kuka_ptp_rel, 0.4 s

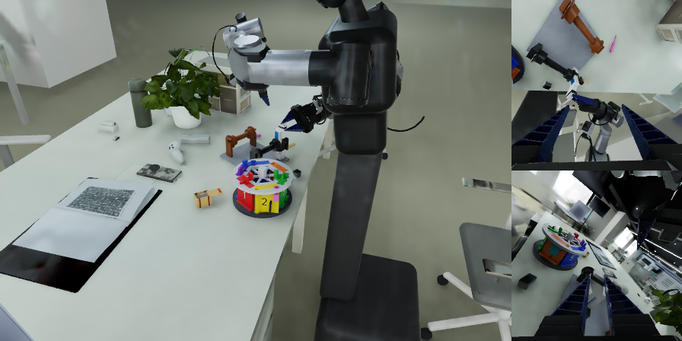R joints 22 -24 -6 -93 -125 74 114, 236 -159 165, 48 88 0, 66 -37 65, 28. L joints -95 18 -62 -71 99 76 0, 317 -180 276, -14 -39 -91, 33 -89 32, 102. Camera -52 1177 834, 25 -80 -54, -96 -29 0

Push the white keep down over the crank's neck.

R: PTP_REL {A1 -0.77, A2 0.22, A3 0.23, A4 1.79, A5 0.03, A6 0.46, A7 -0.99}
R: GRIP(13.5)
L: GRIP(103.0)
